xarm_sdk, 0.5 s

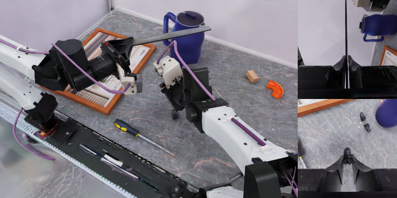R 245 -57 133, 49 68 -54, 87 -42 25, 19. L 221 74 314, 91 -41 3, 2 -4 -100, 5. Camera -205 -227 716, 54 31 -78, 50 -87 0
right.set_servo_cartesian([245.5, -57.4, 133.4, 154.9, -53.2, 84.9])
right.set_gripper_position(190)
left.set_servo_cartesian([221.3, 73.7, 314.3, -88.1, -1.7, -114.3])
left.set_gripper_position(53)

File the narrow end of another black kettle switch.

right.set_servo_cartesian([294.6, -45.2, 211.0, 113.8, -79.0, 112.7])
right.set_gripper_position(0)
left.set_servo_cartesian([221.4, 74.5, 301.0, -89.6, 0.2, -114.1])
left.set_gripper_position(0)
